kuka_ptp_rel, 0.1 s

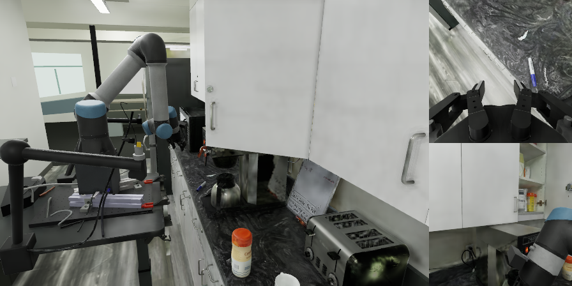R joints -156 -45 134 -199 -66 -29, 341 409 288, 12 49 -86, 86 -49 -16, 50. Camera 396 -1138 756, 11 96 -28, 99 -11 0

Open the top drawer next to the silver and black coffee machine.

PTP_REL {A1 1.53, A2 3.47, A3 -3.23, A4 -0.28, A5 0.36, A6 -2.09}
GRIP(50.0)
